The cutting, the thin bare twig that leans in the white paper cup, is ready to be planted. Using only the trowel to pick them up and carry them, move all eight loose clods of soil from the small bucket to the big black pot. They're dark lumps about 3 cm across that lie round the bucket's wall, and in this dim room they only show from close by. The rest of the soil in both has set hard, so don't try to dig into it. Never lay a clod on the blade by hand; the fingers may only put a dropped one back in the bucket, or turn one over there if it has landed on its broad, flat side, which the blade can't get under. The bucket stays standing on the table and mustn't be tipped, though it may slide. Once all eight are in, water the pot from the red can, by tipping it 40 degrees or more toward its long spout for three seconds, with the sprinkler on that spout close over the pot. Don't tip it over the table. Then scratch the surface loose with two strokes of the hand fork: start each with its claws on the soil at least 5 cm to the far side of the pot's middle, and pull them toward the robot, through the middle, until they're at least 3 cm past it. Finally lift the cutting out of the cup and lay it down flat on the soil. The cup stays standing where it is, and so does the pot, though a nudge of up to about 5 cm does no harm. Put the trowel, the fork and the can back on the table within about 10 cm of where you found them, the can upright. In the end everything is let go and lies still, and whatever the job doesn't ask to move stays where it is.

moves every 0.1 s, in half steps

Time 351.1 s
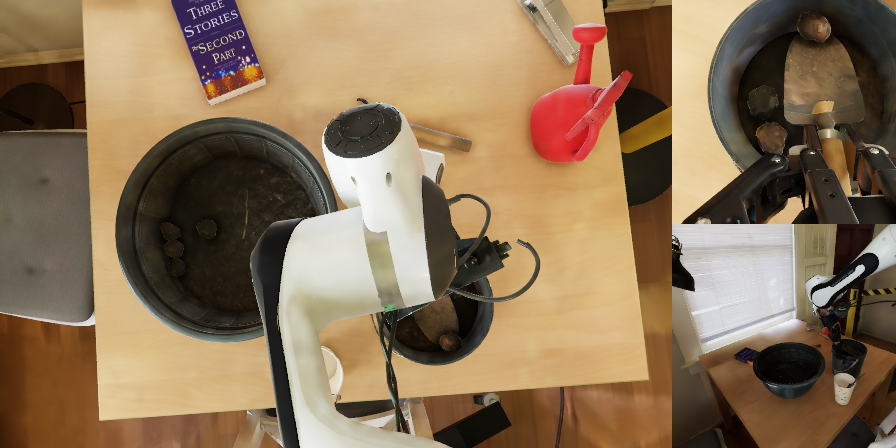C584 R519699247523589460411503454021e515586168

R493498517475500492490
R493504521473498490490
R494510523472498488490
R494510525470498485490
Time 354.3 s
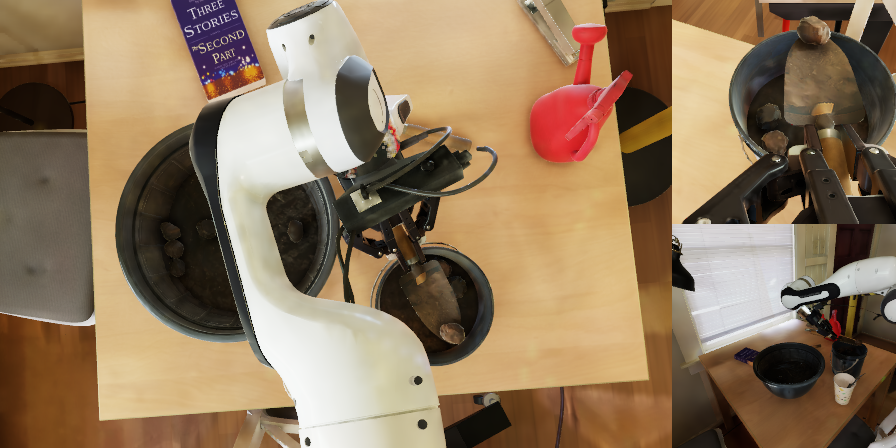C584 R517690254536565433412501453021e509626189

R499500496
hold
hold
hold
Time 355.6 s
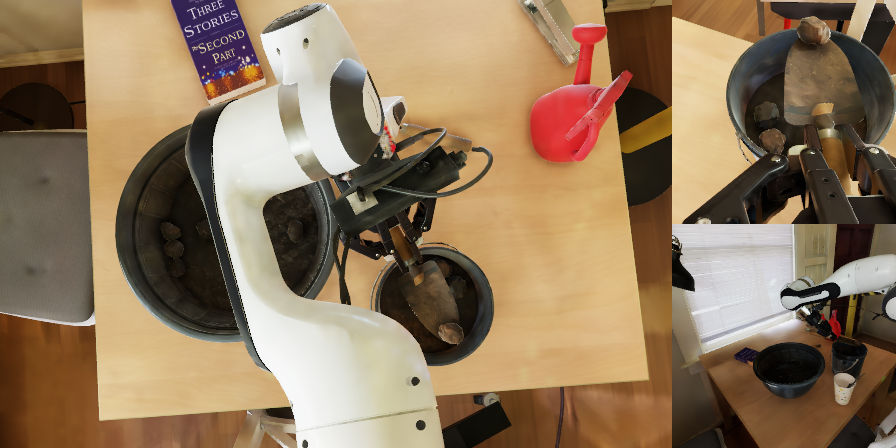C584 R515691254538565435414501450021e507624188

R433496502500442498490
R416492495498426498490
R407486486498418498490
R405482484496420497490
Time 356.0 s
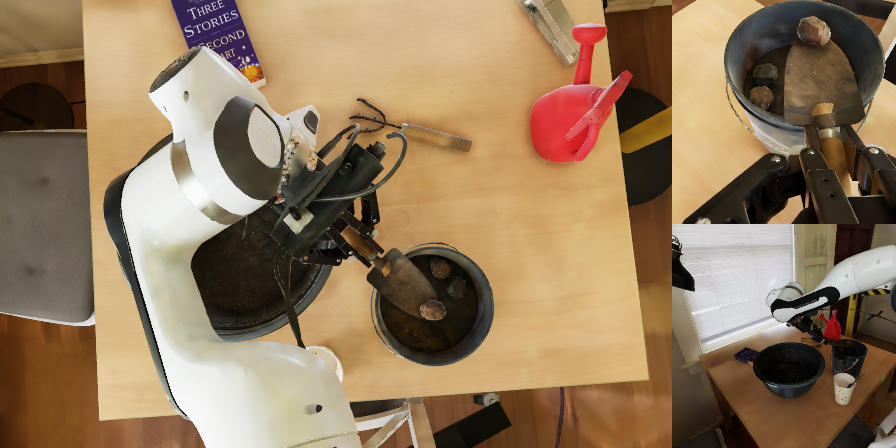C584 R501692256559565453436502423021e497616182

R407482484496424497490
R404484495496434499490
R398488507496442499490
R389490522498448500490
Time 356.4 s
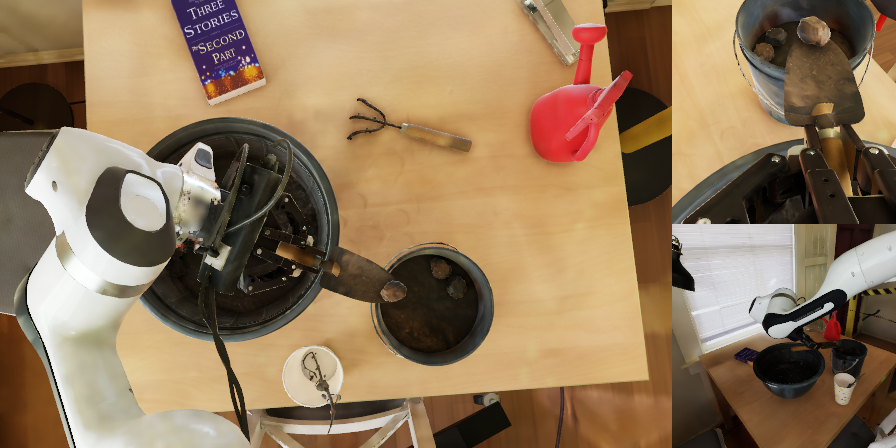C584 R483690255572565475466502406021e488608174

R384492533498452500490
R377494540498454500490
R371496549498456500490
R368502555500456500490
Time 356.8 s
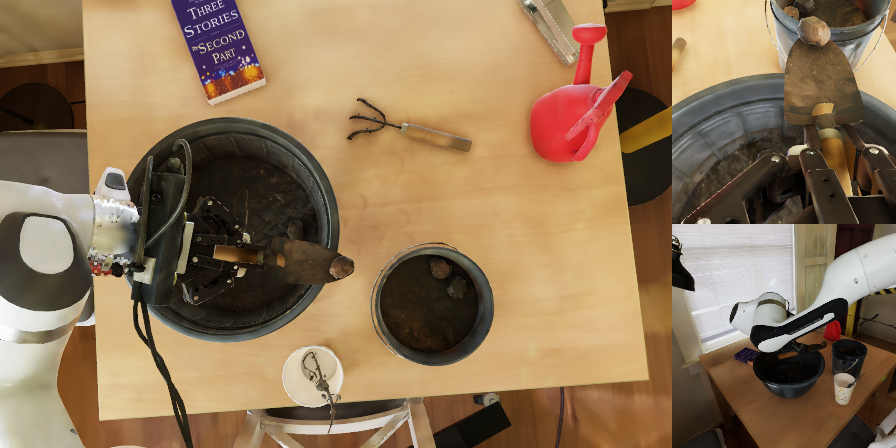C584 R464688257576565493490501401021e480611170

R370506555500458500490
R385516549500464502490
R400524545499468504490
R429536538498476510490
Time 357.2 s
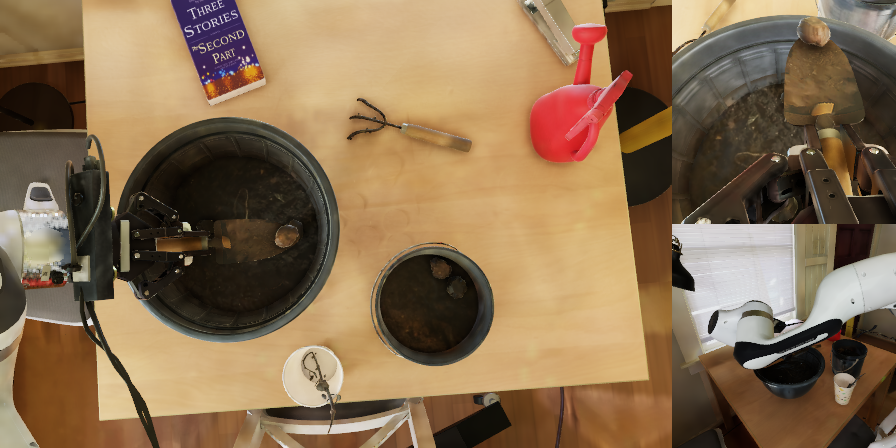C584 R447690261574567508509501400021e473621169

R450546533498482514490
R473560530497488522490
R488568524496492528490
R505566517493496531490
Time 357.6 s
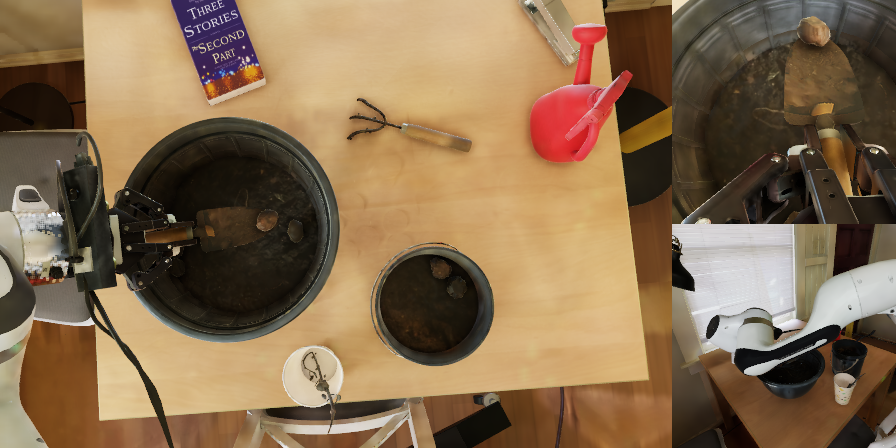C584 R440698265566574514518502402021e474622170

R516554504493500535490
R523516495491504543490
R526484490490506553490
R533462485487506557490
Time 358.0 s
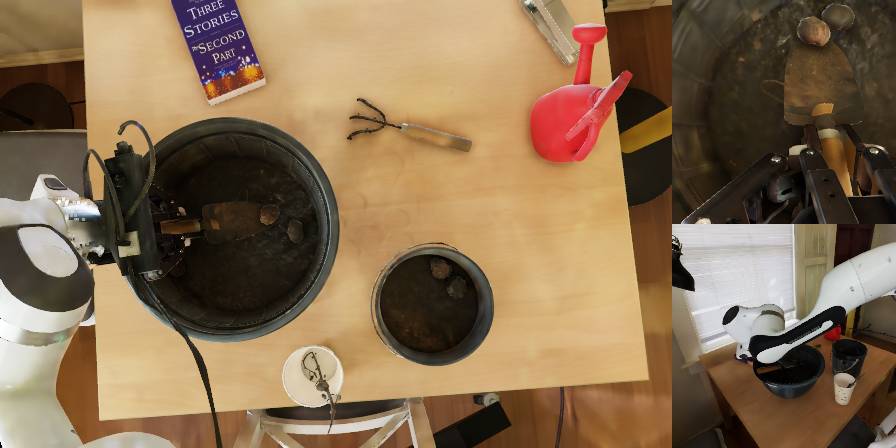C584 R441703268548587511518503402021e483612172

R541452484487506559490
R535452481488502551490
R525458482490502541490
R503452480494500527490
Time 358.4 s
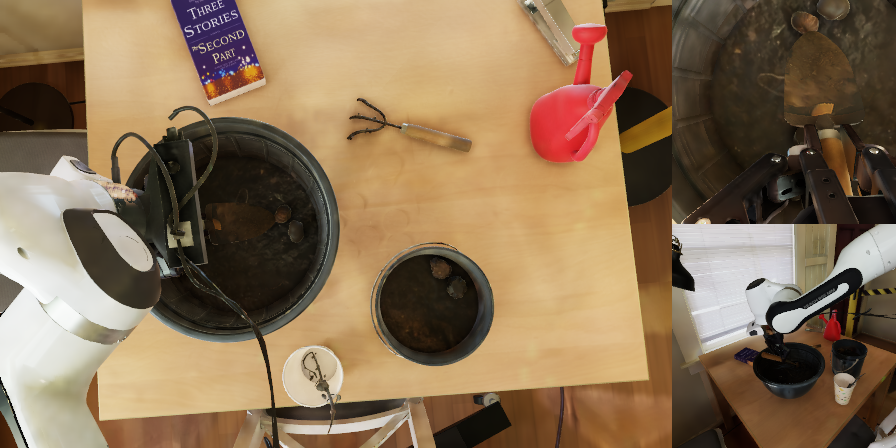C584 R444696267526596507516503401021e495597170

R484444483495500519490
R479430489497500506490
R484420496499500496490
R509412493498500484490
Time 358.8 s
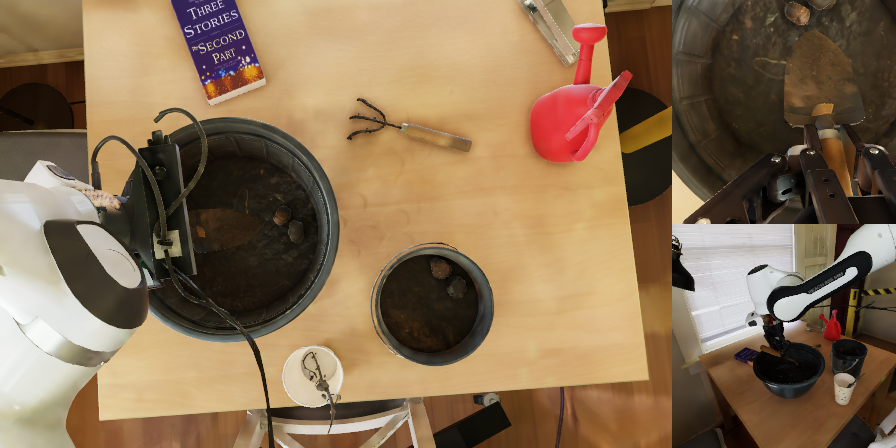C584 R440686264523597507517503401021e497592167

R523406495500500476490
R552418490502496474490
R575432483504494476490
R610458468503490480490
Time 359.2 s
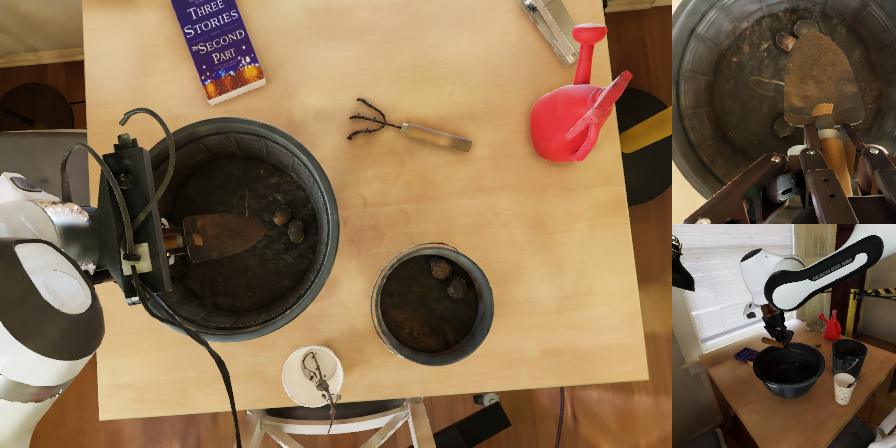C584 R444675260532594509520503402021e497587162

R639478448502488484490
R668494431502484488490
R687502417501480494490
R700506407503478496490
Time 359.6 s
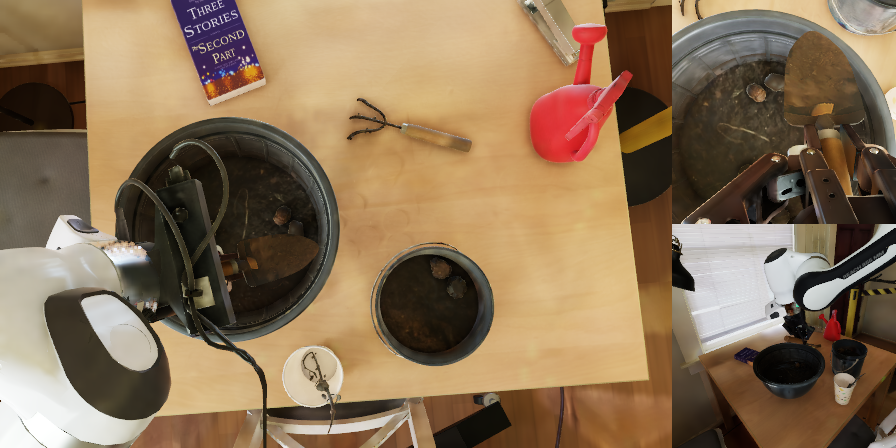C584 R464675251537592512528501404021e506576151

R703506401503476496490
R691504404504476499490
R676502407504476499490
R643506425504480503490
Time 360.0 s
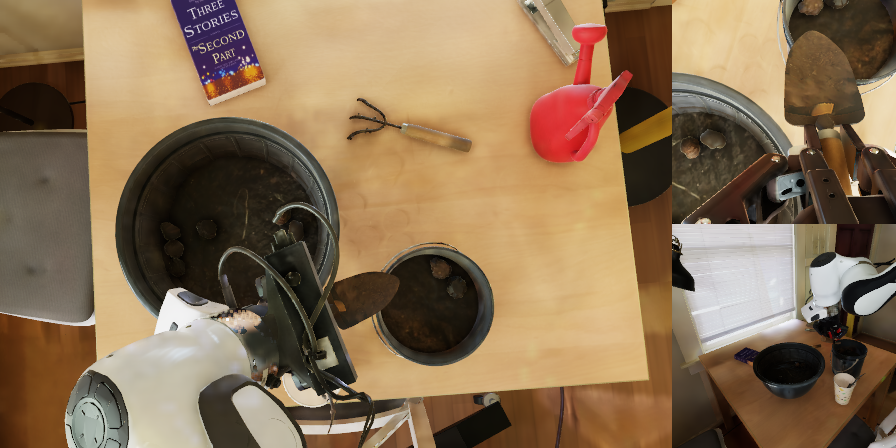C584 R491678237539591516539499408021e516566133

R618510441503484505490
R584524466503488507490
R563534487503492507490
R540550506503494509490
